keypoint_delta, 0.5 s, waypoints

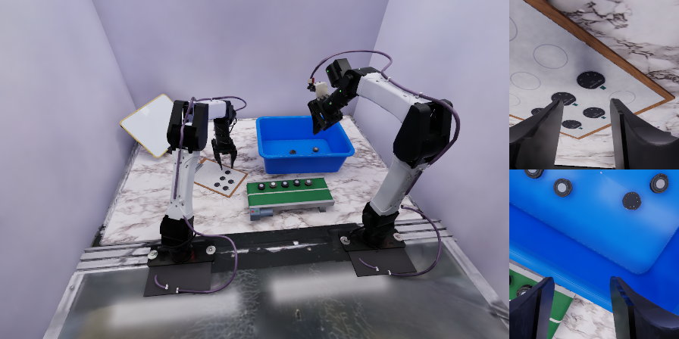R 245 494 759, -32 83 46, 83 1 56, 46. L -115 669 747, -1 100 -2, 96 1 27, 39. Camera 710, 0 68 73, 100 0 0

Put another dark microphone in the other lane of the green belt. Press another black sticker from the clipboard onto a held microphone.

R510541561519500524523499499 L500500500505500502496499500
